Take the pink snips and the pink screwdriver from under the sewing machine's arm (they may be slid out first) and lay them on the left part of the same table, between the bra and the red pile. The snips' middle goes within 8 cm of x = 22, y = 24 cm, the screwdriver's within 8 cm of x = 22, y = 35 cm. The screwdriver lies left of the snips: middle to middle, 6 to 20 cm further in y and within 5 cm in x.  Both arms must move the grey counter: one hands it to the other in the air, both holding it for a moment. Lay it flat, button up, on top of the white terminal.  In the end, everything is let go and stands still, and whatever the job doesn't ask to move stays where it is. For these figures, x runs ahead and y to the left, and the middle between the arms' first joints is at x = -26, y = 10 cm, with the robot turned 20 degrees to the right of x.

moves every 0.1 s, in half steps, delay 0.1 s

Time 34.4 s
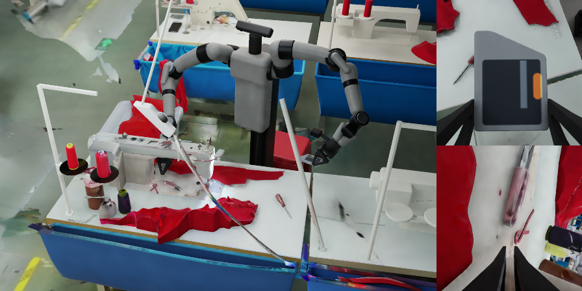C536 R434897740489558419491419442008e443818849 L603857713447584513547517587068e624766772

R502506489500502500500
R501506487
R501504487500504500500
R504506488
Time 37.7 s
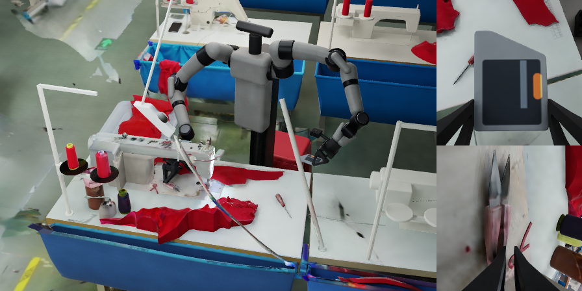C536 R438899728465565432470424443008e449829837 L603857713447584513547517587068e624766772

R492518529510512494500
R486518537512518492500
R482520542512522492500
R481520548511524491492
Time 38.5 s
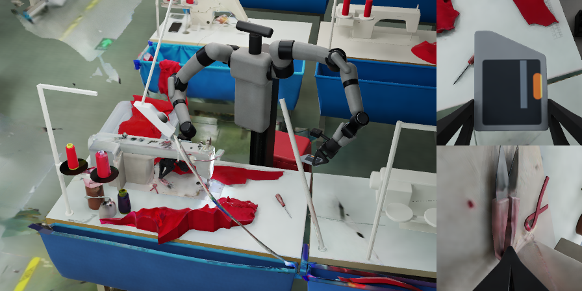C536 R430900739453573451449432448000e449830838 L603857713447584513547517587068e624766772

R499518546510532486500
R503518546509534487500
R504518547507536488500
R510518546505538492500
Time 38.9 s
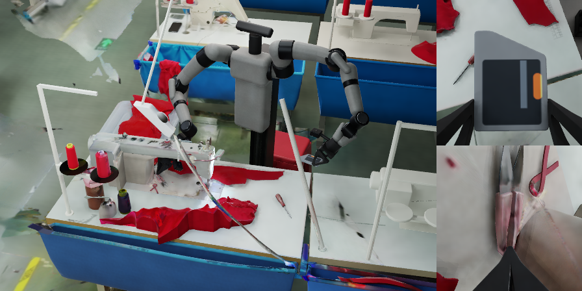C536 R427900746447578466434437459000e451834837 L603857713447584513547517587068e624766772

R514518548502538496500
R521518544499534503500
R523518543498532508500
R524518534499524506500
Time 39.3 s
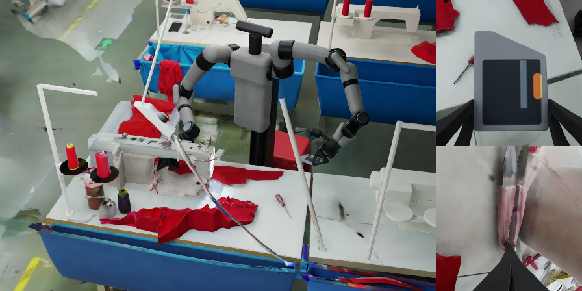C536 R426900754438576480427435479000e456842837 L603857713447584513547517587068e624766772

R523518525499516503500
R517512515501506502500
R515506512503500501500
R510494508502494503500
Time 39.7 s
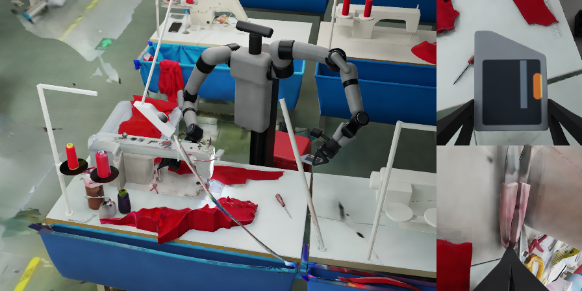C536 R428900757432572485429431488000e461848837 L603857713447584513547517587068e624766772

R505482504501488509500
R498480504500478507500
R493482500498470504500
R487482499499464503500
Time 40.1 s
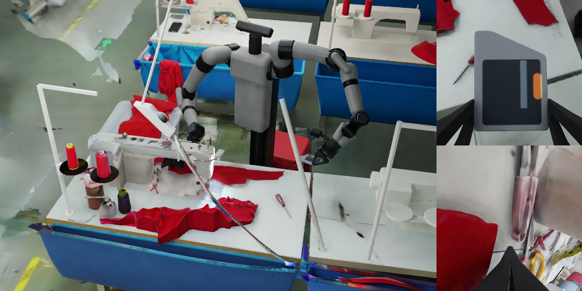C536 R430900759433571479432429479000e458844841 L603857713447584513547517587068e624766772

R488486500502462499500
R491490501503462498500e459438540
R488486503502462499500e467440540
R492488503500460500500
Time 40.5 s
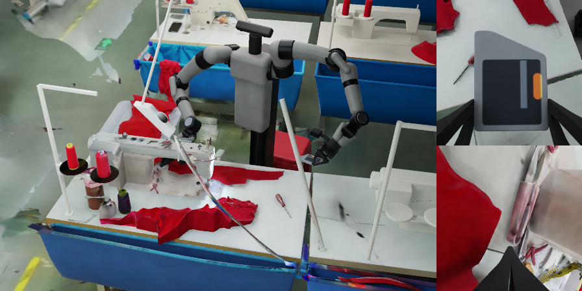C536 R430899758442572463439431462000e450833848 L603857713447584513547517587068e624766772

R493488504502462499500
R491488504505464497500
R492484503506464494500
R491484504507466488500
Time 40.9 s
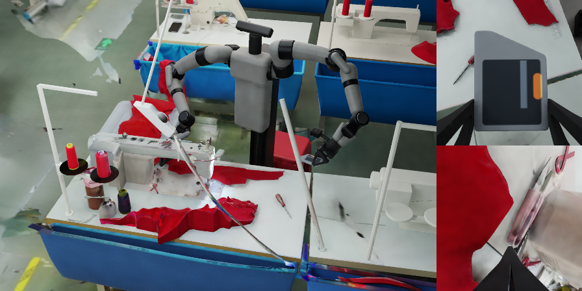C536 R430898759456575450448434446000e445821854 L603857713447584513547517587068e624766772

R493486507511468484500
R493486507513470482500
R489486509512470485500
R488488510512470485500
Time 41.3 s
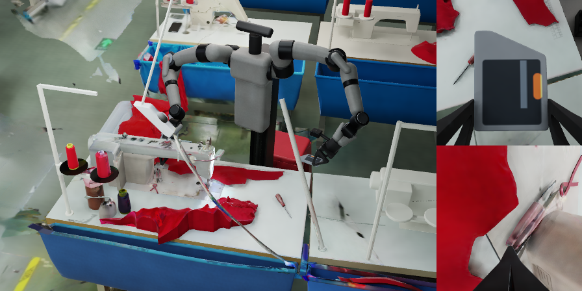C536 R431896759478582447456444430000e442811858 L603857713447584513547517587068e624766772

R490488511513472482500
R491486508511472481500
R493486507511470481500
R494490506510476486500
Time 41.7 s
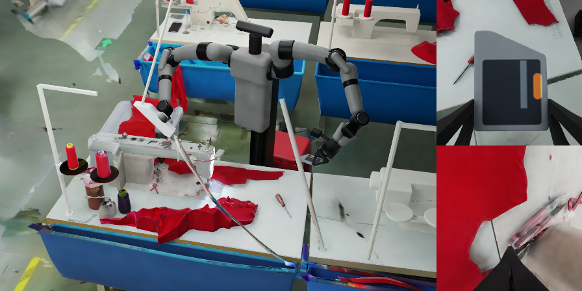C536 R431895760501588453467455417000e441805859 L603857713447584513547517587068e624766772

R497492502506484491500
R502492499498450516532
R504492495490414537532
R501494497488398548525
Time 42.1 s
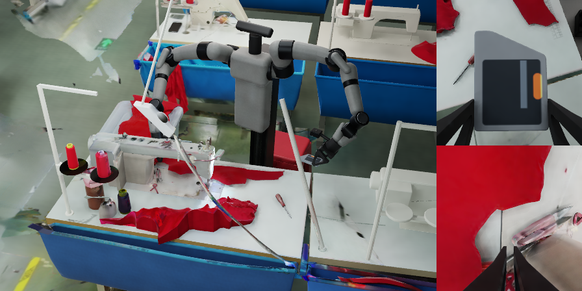C536 R430895762510590458494458409016e440804857 L603857713447584513547517587068e624766772

R498494494487398546506
R502492492487398546500
R503492491486400545500
R507492493488398544500
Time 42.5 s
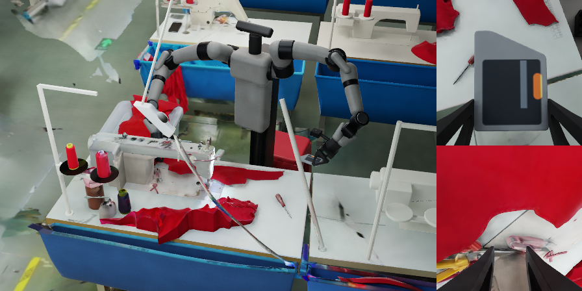C536 R429895762509590458569464438031e440807854 L603857713447584513547517587068e624766772

R508494495489398545500
R510492494489398545500e502510489
R515490490489398545500e500430452
R513496494495440525500
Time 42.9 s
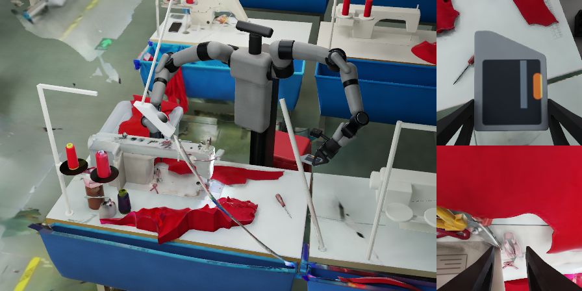C536 R429895762509590457600491503031e440808851 L603857713447584513547517587068e624766772

R491482494497472514500e500446471
R474462478494492509500
R494480490
R503500505
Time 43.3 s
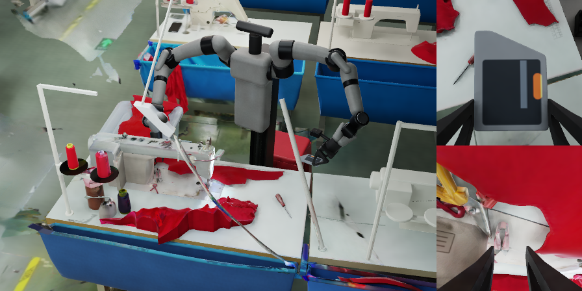C536 R428892760509589456598501522031e440800845 L603857713447584513547517587068e624766772

R505504508
R502500506
R502502506
hold
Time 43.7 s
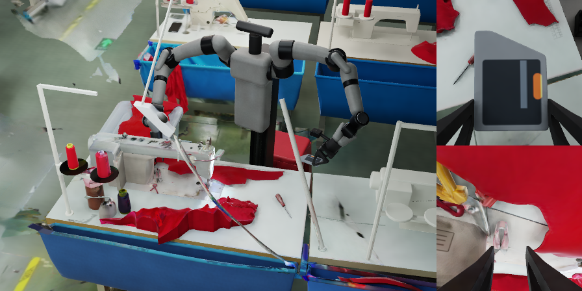C536 R429893760509589456597501522031e440800845 L603857713447584513547517587068e624766772

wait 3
R501502497498502501500
R500506493496506505500
R499510491494506506500
R500510493493506504500e502486489
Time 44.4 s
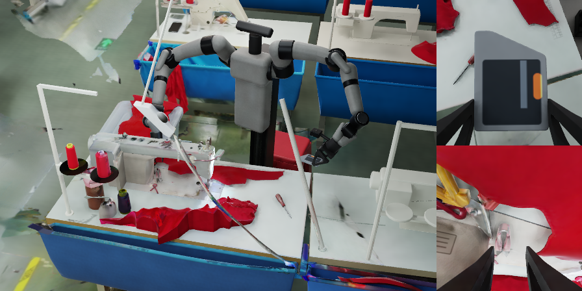C536 R428894760507589455598503521031e440800845 L603857713447584513547517587068e624766772

R500510493494506506500e504480483
R488504489495508508500
R487486468489506509500
R495496477493504507500
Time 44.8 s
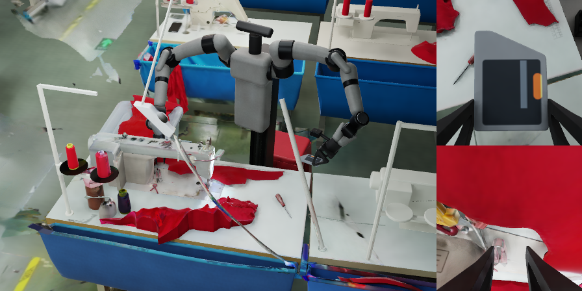C536 R429897761503589454598506517031e441798844 L603857713447584513547517587068e624766772

R499506487494506506500e504488483
R499506484493506504500e504486481
R495502482493506507500
R488490474491506508500
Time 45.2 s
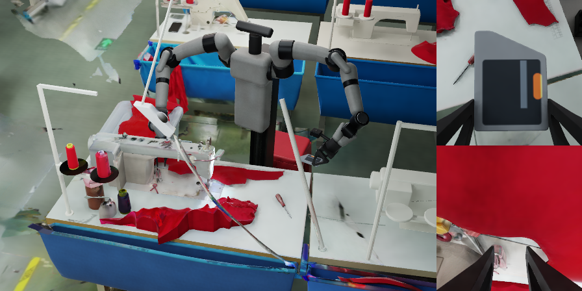C536 R430900760499587451599509514031e441798842 L603857713447584513547517587068e624766772

R496500483493504504500
R500506486e504494481
R499504484e505492475
R496504486498502504500
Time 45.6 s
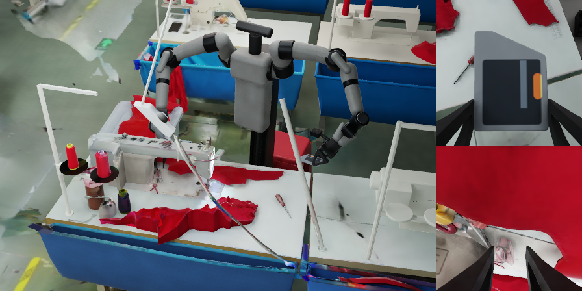C536 R429901758496586448599512512031e442797840 L603857713447584513547517587068e624766772

R496498483
R499502487
R496506491
R496502491e505494482
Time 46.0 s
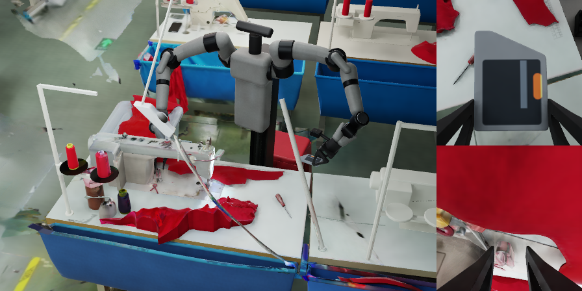C536 R429901756495585448598513511031e442797838 L603857713447584513547517587068e624766772

R496498491e504490483
R500500493
R497496492
R497496495
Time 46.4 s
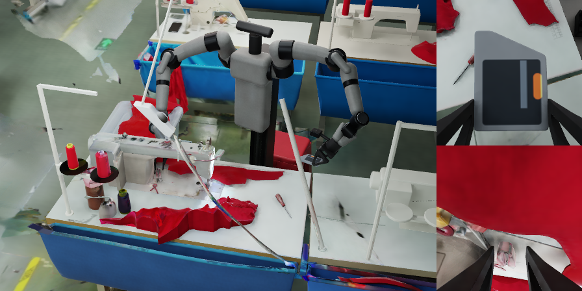C536 R428901755495585447598513512031e442796836 L603857713447584513547517587068e624766772

R497498495
hold
hold
hold
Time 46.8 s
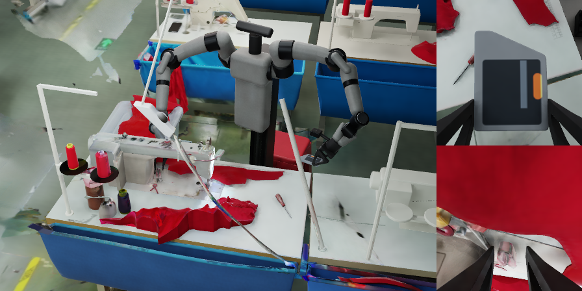C536 R428901755494585447599513511031e442796836 L603857713447584513547517587068e624766772

R501496497
R500494496
R501496490
R502498484
R503500486e504494481
R504500488e506492480
R505498490
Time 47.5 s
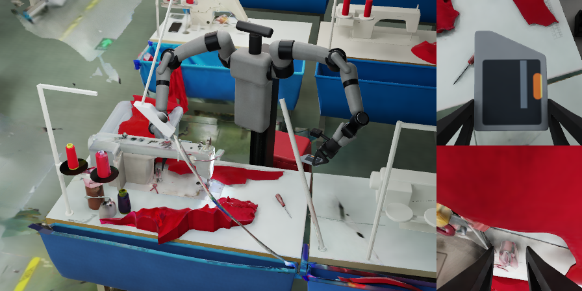C536 R428901754494585448599513510031e443796835 L603857713447584513547517587068e624766772

R503496491
R500500500500500500469
R498500501500500500469
R498500501500500500482
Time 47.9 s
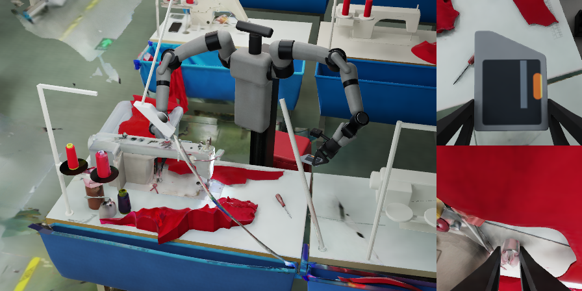C536 R428901753494585447599513511016e443796833 L603857713447584513547517587068e624766772

R500500500500500500487
R500500500500500500487
R500500500500500500487
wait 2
R501494502
R503488505
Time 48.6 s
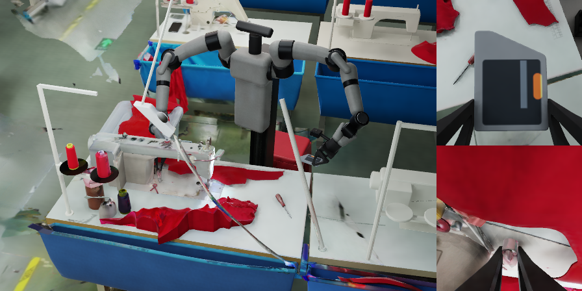C536 R428901753494585447599513511014e443795834 L603857713447584513547517587068e624766772

R504470509
R504456514
R495444525
R491442534
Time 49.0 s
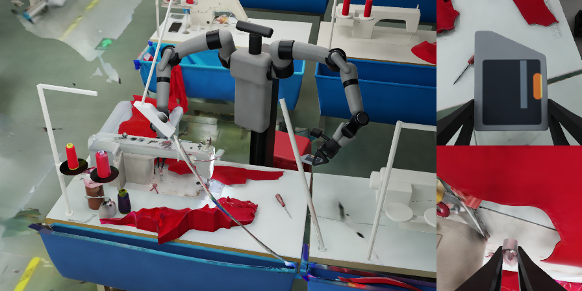C536 R430896755495585447599513511014e443791836 L603857713447584513547517587068e624766772

R493454533
R493464526
R497480514
R497490507
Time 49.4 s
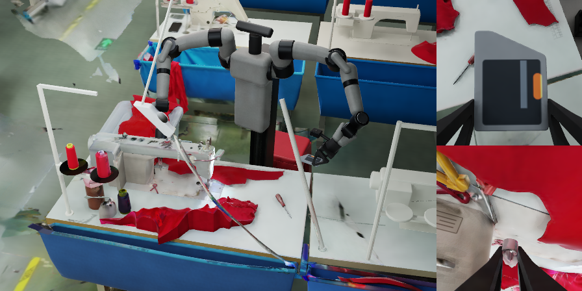C536 R430889760494585447598514511014e443784842 L603857713447584513547517587068e624766772

R499496503
hold
hold
hold
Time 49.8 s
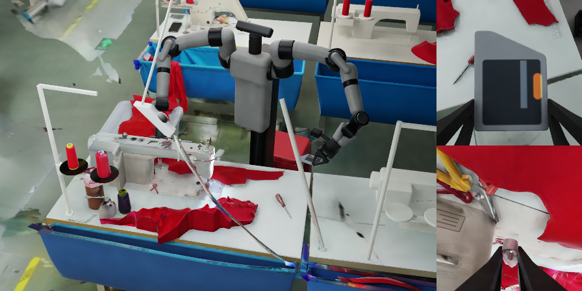C536 R429888761494585447598514511014e443783843 L603857713447584513547517587068e624766772

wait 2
R513498501500498500490
R527498504500496500490
R549496509500490500490
R564494514501488502490
R557492511499488503490
